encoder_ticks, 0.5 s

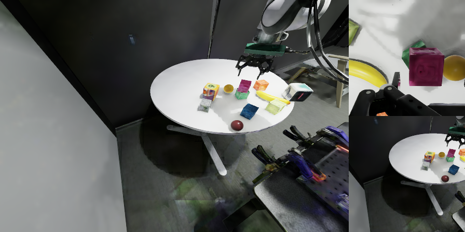R joints -11 20 3 -121 0 142 49, 577 -84 137, 1 1 -100, 84 54 2, 88. Camera 222 510 455, 65 -25 -71, -43 -90 -8
1919,2279,2081,671,2050,3661,2609,88

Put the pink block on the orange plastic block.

1919,2296,2074,697,2040,3645,2616,88
